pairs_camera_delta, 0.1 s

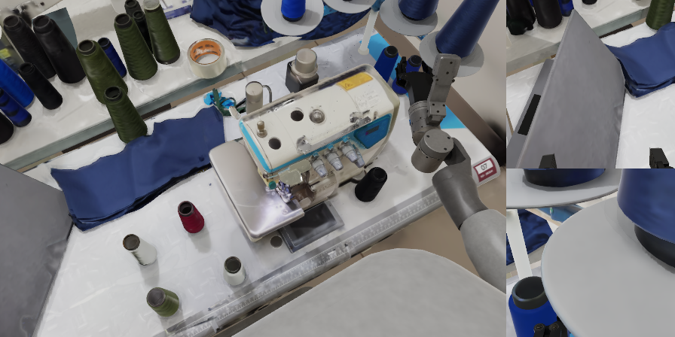R 379 -249 962, 8 -84 53, 100 7 -3, 43. L -451 206 534, -6 -47 88, 100 -8 2, 72. Camera 882, 0 -41 -91

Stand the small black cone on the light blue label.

R: position x=-1 y=+8 z=-3 rotation rx=-0.1 ry=+0.0 rz=-0.1 grip=-1
